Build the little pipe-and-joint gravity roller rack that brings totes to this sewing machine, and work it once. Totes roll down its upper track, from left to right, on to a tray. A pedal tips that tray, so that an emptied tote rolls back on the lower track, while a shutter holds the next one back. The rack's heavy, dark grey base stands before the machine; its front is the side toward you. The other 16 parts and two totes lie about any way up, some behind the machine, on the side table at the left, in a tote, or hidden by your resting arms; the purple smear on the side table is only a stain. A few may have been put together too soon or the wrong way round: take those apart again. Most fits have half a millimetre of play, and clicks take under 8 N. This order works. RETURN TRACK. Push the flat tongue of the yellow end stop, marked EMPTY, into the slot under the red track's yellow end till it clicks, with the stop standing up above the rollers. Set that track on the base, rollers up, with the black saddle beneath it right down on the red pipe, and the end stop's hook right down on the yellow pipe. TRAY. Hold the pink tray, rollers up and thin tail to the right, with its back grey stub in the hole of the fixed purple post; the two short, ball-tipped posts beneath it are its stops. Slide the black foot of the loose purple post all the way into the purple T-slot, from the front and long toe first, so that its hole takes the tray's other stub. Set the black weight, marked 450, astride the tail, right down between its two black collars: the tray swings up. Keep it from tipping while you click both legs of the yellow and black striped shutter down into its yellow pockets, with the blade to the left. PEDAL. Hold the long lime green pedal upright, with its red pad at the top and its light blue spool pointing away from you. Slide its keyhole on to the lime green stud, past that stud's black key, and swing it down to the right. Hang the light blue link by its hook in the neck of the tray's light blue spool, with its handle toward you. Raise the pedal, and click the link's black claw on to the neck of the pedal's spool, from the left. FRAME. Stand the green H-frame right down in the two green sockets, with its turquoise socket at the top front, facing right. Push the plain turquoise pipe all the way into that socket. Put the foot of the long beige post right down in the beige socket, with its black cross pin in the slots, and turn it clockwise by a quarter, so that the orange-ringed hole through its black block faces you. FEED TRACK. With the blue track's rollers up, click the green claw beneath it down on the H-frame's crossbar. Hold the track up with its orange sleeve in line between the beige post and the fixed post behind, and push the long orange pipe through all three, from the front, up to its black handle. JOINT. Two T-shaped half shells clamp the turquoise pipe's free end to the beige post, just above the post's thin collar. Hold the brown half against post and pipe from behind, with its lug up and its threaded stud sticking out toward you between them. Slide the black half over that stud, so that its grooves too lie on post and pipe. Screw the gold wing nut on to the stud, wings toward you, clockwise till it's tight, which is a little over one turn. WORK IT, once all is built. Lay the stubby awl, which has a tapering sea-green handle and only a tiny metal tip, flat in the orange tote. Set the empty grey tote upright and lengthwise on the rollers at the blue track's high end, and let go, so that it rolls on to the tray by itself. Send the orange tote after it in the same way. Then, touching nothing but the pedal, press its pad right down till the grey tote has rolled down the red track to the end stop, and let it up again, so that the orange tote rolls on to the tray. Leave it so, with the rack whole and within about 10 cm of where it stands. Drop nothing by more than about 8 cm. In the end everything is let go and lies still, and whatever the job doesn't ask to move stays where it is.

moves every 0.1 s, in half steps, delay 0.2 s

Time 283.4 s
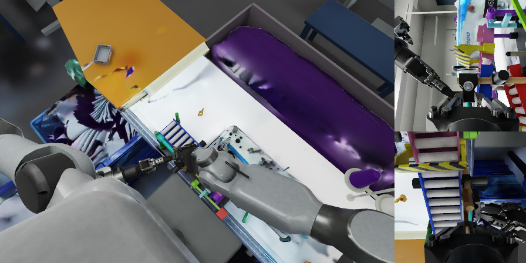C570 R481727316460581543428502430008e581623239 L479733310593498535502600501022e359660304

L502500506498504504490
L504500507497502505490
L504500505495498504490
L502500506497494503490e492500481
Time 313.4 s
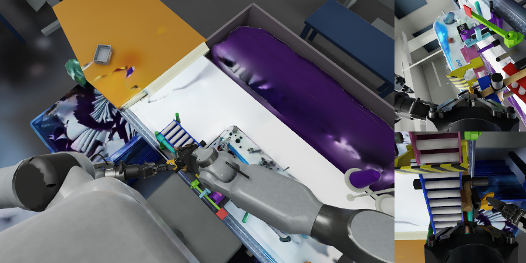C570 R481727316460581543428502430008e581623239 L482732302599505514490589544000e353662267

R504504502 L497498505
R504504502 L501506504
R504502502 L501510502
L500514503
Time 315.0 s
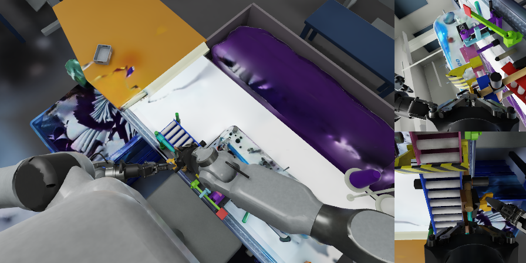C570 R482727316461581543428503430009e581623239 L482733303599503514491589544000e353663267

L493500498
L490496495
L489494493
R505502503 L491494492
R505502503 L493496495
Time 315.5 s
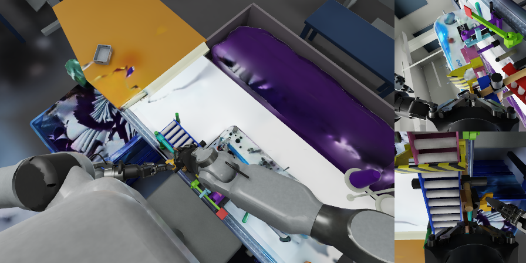C570 R481727315460581543429502430008e581623239 L481732302599504514491589544000e353661267

R505502503 L496498498
R504502502
R504502502
R504502502
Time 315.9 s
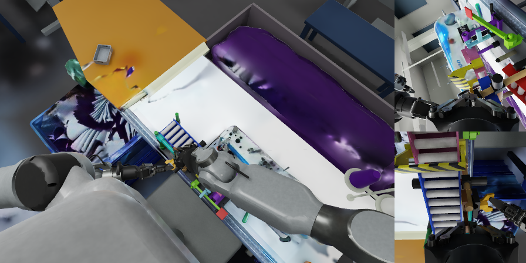C570 R481727316460581543428502430008e581623239 L480732301599504514490589544000e352660267

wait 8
L502504499
L503510497
L503510497
L502514499
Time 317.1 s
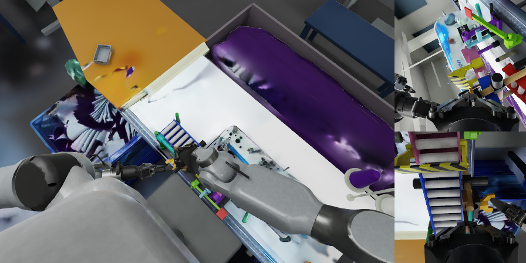C570 R481727316461581543428502430008e581623239 L480732301599504514491589545000e352661267

L500518500
L498520501
R496500498 L500500500500500500500
R495500497 L500500500
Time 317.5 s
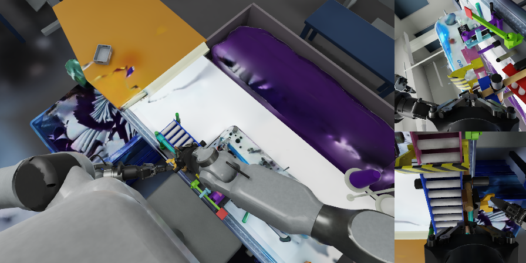C570 R482727316461581544428503431008e581623239 L481733301599502513492589545000e353662267

R496500498
hold
hold
L495500494
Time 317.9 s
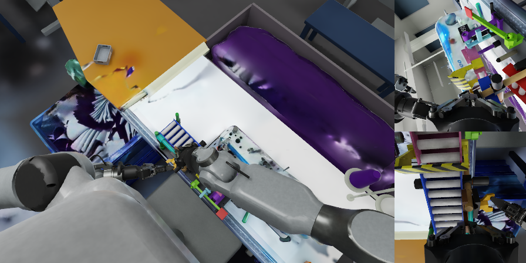C570 R482727316461581543428503431008e581623239 L481733301599502513492589545000e353662267

L488498489
L484504482480518504500
L485508476457536508500
L491502489454544511500
L497500490455544509500
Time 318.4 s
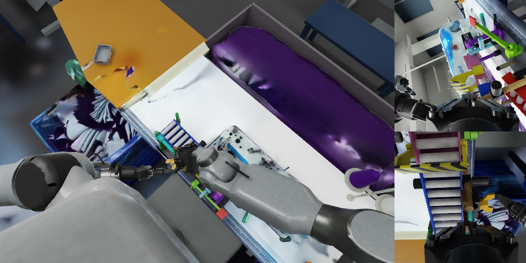C570 R481727316461581543428502430008e581623239 L478734297600507500493595531000e352658274

L500500500475524505500
L500502503496506501500
L499502496
hold
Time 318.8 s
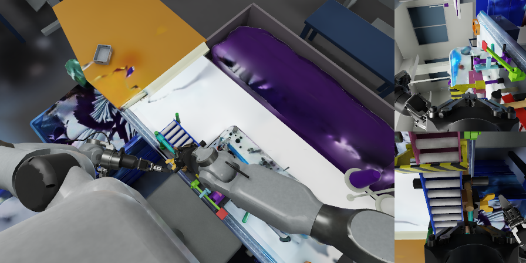C570 R481727316461581543428502430008e581623239 L478735296597509479493599513000e352655290

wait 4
L502498499496500498521
L503496500493500498521
L505498506494500500517
L508500509
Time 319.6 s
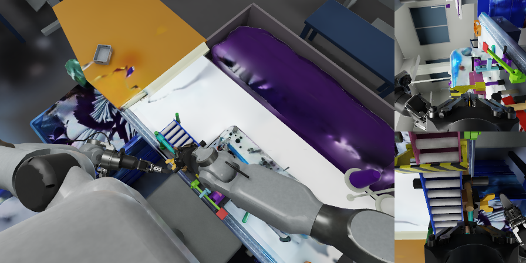C570 R481727316461581543428502430008e581623239 L478734296597508479494599511017e353656290

L510500512
L512500514
L512500511
L511500509
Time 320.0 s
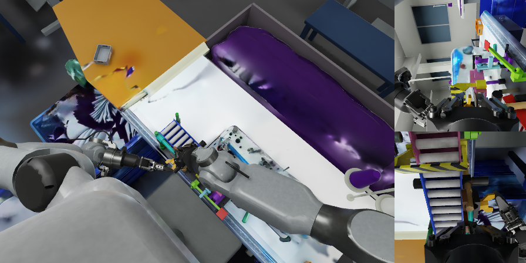C570 R481727316461581543428502430008e581623239 L480734298597508479494599510021e353657291

L507500508
L504500505
hold
hold
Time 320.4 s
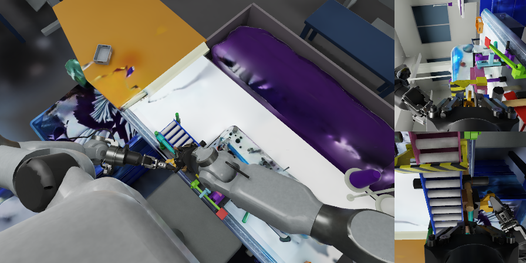C570 R481727316461581543428502430008e581623239 L482734299597508479494599510021e354658291

hold
hold
L500500500500500500479
L498500501500500500479
L498500501500500500489
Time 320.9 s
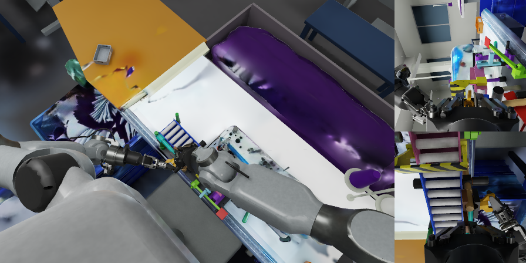C570 R481727316461581543428502430008e581623239 L482734299597508479494599510011e354658291

hold
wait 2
L500502503512498511496
L500506503524498525496
L500506500528498529496
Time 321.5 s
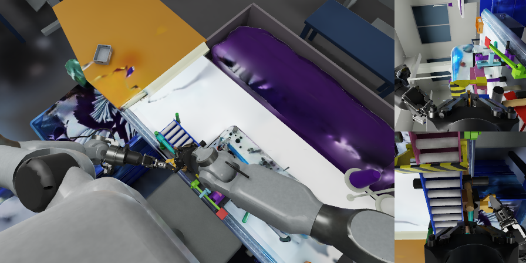C570 R481727316461581543428502430008e581623239 L482734300597511480492599513005e353656292

L498504501528498529496
L497504500526500528496
L497502500526500528496
L498502501526498528496
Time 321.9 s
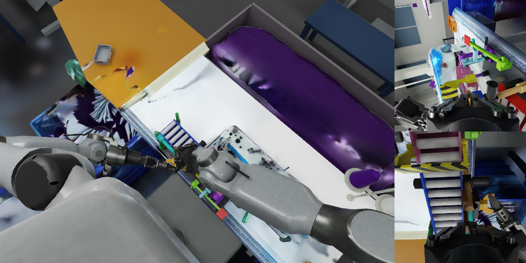C570 R481727316461581543428502430008e581623239 L481736301592538486469589534005e350645293

L500502500526498528496
L500502500526500528496
L498502501526500528496
L497502500526498528496
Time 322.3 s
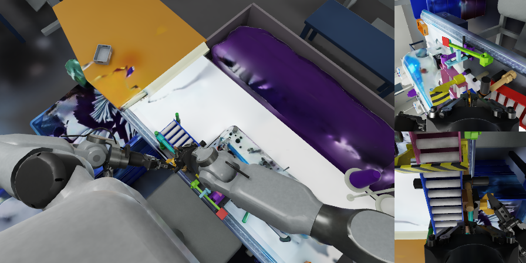C570 R481727316461581543428502430008e581623239 L481737301583555495453574548005e349640293

L497502500526498528496
L497500500525498526496
L499500498523500527496
L500502500525500529496e516552513
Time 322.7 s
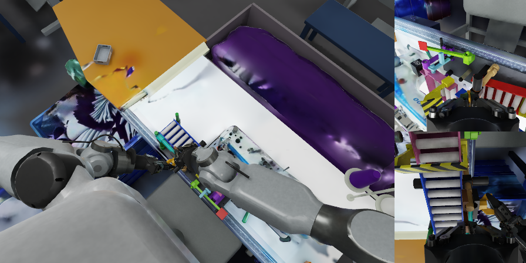C570 R481727316461581543428502430008e581623239 L480738303570571510439552560005e350643294

L500500500526500528496
L500500500500500500496
L500500500500500500496
L491502508511502509496
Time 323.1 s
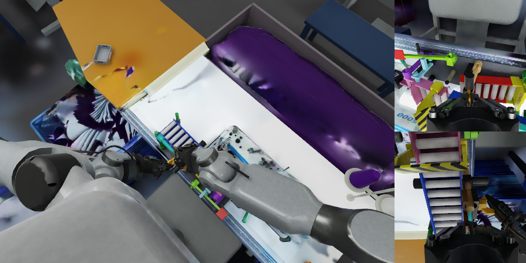C570 R481727316461581543428502430008e581623239 L479738303560578518433537564005e352650296

hold
hold
Le497508484
L500502500500500500516
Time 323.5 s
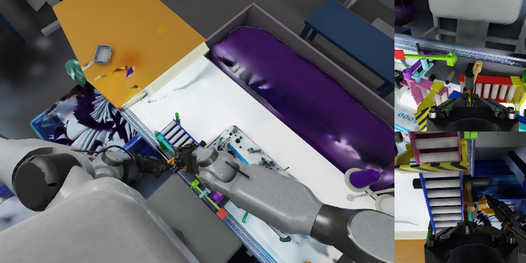C570 R481727316460581543428502430007e581623239 L479738304557579521432531567005e352649297

L500502500500500500516e502500506
L500500500500500500512e503498510
L503496500
L503496500
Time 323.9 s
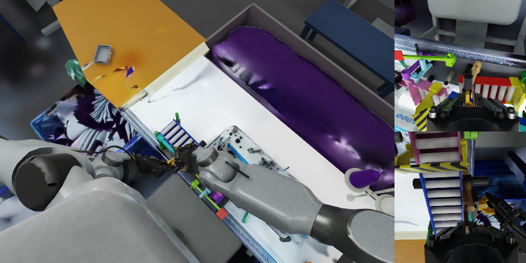C570 R481727316460581543428502430007e581623239 L478739304557580521432531566019e352650297

L503498500
L502498499
L496496495
L491492492
Re502502496 L493494495e494492487
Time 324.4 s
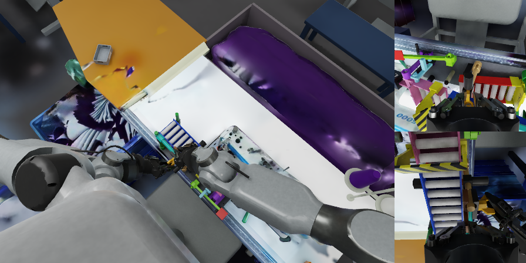C570 R481727316460581543428502430007e581623239 L478739304557579521432531566019e352649296

Re502502496 L499496498e491504468
Re502500496 Le492510460
Re502500499 Le493512458
Re502500499 Le493512458
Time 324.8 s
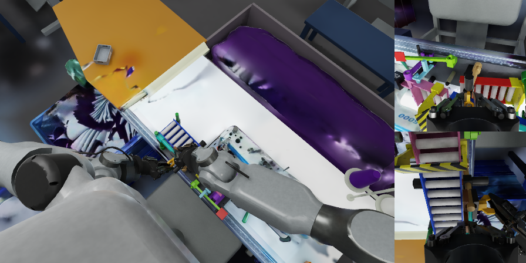C570 R481727316461581543428502430007e581623239 L477738303557579521432531567019e351649292

Re502500499 Le495512460
Re502500499 Le495514451
hold
hold
